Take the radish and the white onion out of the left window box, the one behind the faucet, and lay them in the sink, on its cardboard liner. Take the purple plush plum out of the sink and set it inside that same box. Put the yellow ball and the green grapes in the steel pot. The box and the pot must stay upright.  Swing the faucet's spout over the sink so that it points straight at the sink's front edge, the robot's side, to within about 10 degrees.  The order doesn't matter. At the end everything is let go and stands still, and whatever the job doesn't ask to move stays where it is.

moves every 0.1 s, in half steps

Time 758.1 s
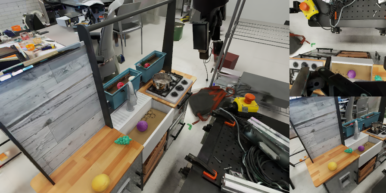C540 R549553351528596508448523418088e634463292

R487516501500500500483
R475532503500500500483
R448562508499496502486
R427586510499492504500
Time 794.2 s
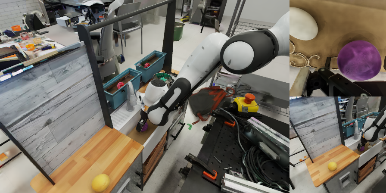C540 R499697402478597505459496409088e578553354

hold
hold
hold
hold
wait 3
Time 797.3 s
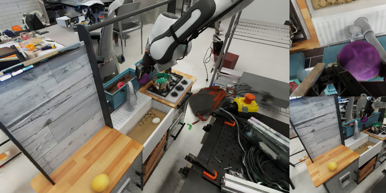C540 R499626428468594515432489428057e592505353

R452402569498530506490
R444438573500526506490
R437470574500524504490
R435510573500520504490
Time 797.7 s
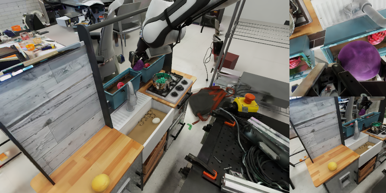C540 R492614437468593519425487435057e590507352

R434542571499516504490
R445558558499512504490
R458560548501510503490
R472542534501508503490
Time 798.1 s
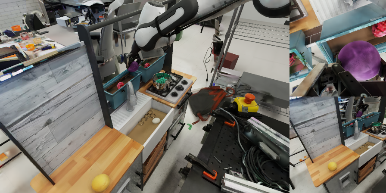C540 R485621443468593519423486438057e585518355

R482522525501506503490
R488506519501506503490
R494496515500506500490
R498494512500506500490
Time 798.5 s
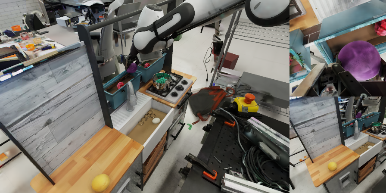C540 R483623445467592520423486438057e583522355

R498496510500506500490
R500500506
R500504504
R501506503
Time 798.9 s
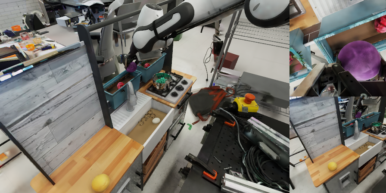C540 R483622446467592520422485440057e583523355

R501504503
hold
hold
hold
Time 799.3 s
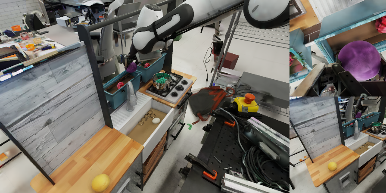C540 R483623446467592521421485440057e583524355

hold
hold
hold
R496528505
R490550509
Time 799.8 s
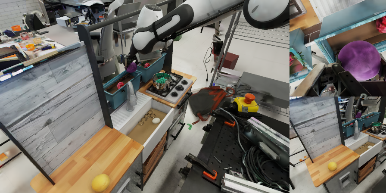C540 R483624446468592520421486440057e583525356

R489552511
R484558513
R482552514
R482546514
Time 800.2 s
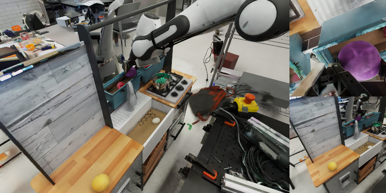C540 R482631447468593520421486440057e582531356

R482538514
R484530513
R487524512
R489520511
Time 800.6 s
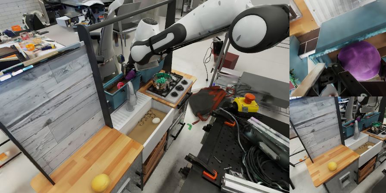C540 R480637448468593520421486440057e580539356

R490518509
R490518509
R490518509
R493514508
